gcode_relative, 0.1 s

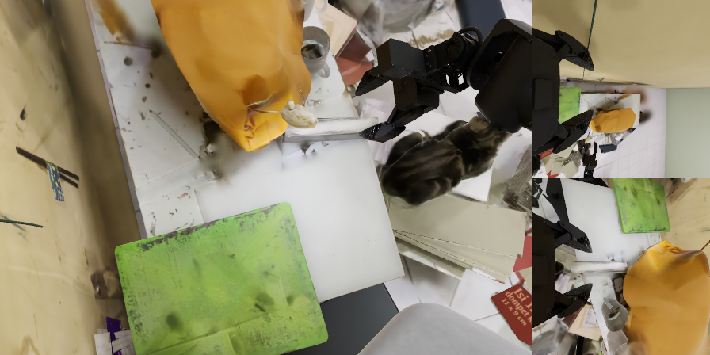R 460 -282 99, 22 49 -85, 91 -41 0, 75. L 485 228 660, 57 -9 -82, -16 -99 0, 92. Camera 212 38 1029, 23 -11 -97, -45 -89 0

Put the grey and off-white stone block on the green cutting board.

T1 G91 G1 X2.9 Y5.0 Z-9.0 A-0.1 B0.0 C0.3 S75.8
